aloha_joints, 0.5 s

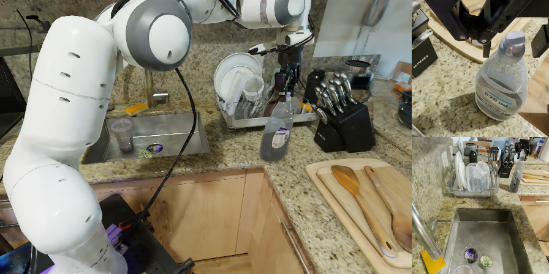R joints 1 30 -7 -69 -5 98 82, 701 -81 418, -2 -15 -99, -100 -5 3, 55. Camera 9 -397 739, 57 59 -57, 72 -70 0
[0.018, 0.517, -0.114, -1.206, -0.094, 1.711, 1.434, 0.62]

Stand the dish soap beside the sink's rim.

[0.012, 0.483, -0.111, -1.260, -0.077, 1.757, 1.401, 0.63]
